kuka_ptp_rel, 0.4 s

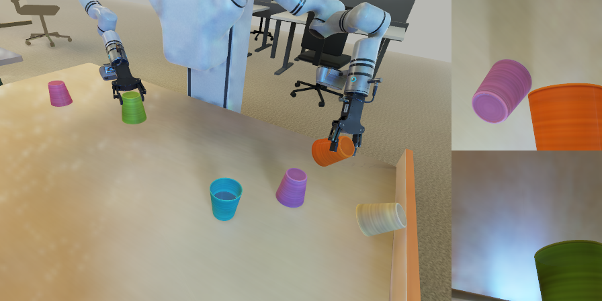R joints 36 74 -162 -110 -45 17 -78, 326 2 149, 46 76 -46, -86 52 1, 59. L joints 26 -77 52 82 104 72 -5, 212 619 153, 53 15 -84, -66 69 -30, 59. Camera 852 616 513, -73 -37 -58, -50 86 8

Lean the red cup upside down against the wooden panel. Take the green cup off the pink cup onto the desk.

R: PTP_REL {A1 7.17, A2 5.64, A3 0.13, A4 6.95, A5 2.04, A6 -4.89, A7 0.14}
R: GRIP(48.3)
L: PTP_REL {A1 -3.47, A2 0.54, A3 1.99, A4 -1.66, A5 10.71, A6 -1.62, A7 -14.12}
L: GRIP(48.9)
